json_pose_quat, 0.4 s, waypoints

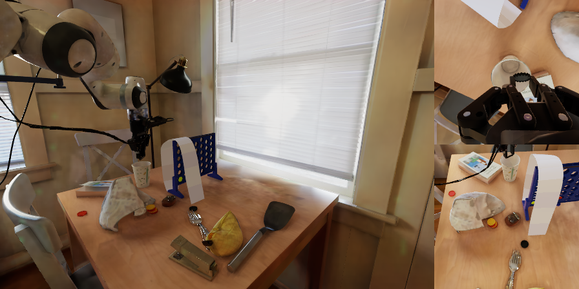R 603 415 162, 1 5 -100, -89 -46 -4, 30. Camera 174 -503 434, 70 68 -23, 70 -71 0
{"arm": {"position": [0.603, 0.415, 0.162], "rotation": [0.026, -0.855, 0.518, 0.008], "gripper": 0.030}}

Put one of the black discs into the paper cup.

{"arm": {"position": [0.615, 0.433, 0.150], "rotation": [-0.001, -0.865, 0.501, 0.002], "gripper": 0.000}}
